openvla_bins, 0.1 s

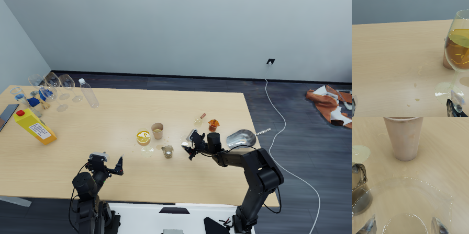R 56 148 910, -78 -11 61, 52 -66 55, 51. L -297 184 762, 19 -61 77, 98 16 -11, 86. Camera 872, 1 -62 -78

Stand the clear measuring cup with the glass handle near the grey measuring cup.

124 137 122 128 128 128 117 128 128 128 128 128 128 251
